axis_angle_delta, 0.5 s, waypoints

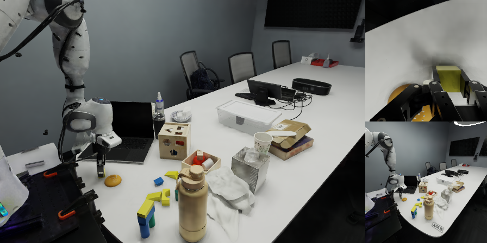R 318 182 23, -16 7 -98, 42 91 0, 30. Camera 118 -644 648, 57 69 -44, 77 -64 -1

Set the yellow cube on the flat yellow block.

position: 0.1 -1.2 6.2; rotation: 0.15 -0.08 -0.99 1.8; gripper: 0.0
